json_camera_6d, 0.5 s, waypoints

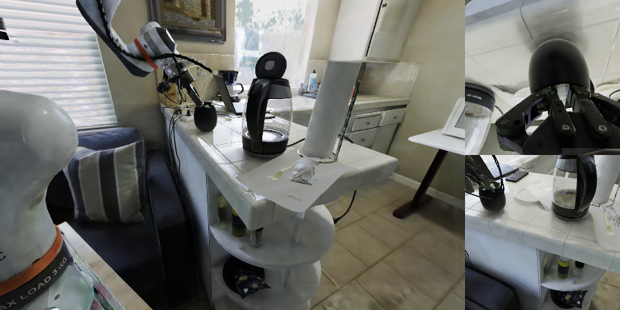R -127 -202 830, 50 74 44, -18 -41 89, 20. Camera 579, 2 -91 -42
{"arm": {"position": [-0.127, -0.202, 0.830], "rotation": [-0.847, 0.526, 0.075, -0.177, -0.413, 0.894], "gripper": 0.020}}

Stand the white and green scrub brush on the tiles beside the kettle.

{"arm": {"position": [-0.114, -0.235, 0.817], "rotation": [-0.921, 0.389, -0.001, -0.173, -0.409, 0.896], "gripper": 0.000}}
